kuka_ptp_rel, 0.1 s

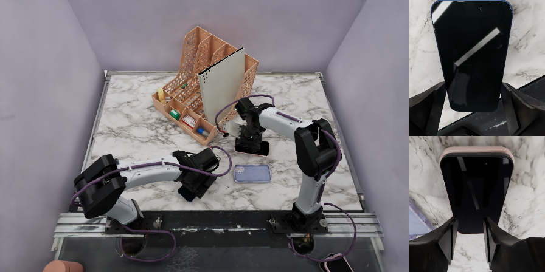R joints 28 109 75 -51 -1 -52, 313 -164 42, 6 6 -100, 98 -17 5, 33. L joints -60 85 47 -38 -5 -18, 134 89 44, 20 -16 -97, -65 -76 -1, 72. Camera -168 52 958, 50 -1 -87, 0 -100 1

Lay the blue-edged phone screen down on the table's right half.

R: PTP_REL {A1 0.09, A2 0.33, A3 -0.28, A4 0.64, A5 0.08, A6 0.09}
R: GRIP(32.1)
L: PTP_REL {A1 -0.03, A2 -0.03, A3 -0.11, A4 0.11, A5 -0.10, A6 -0.01}
L: GRIP(57.0)
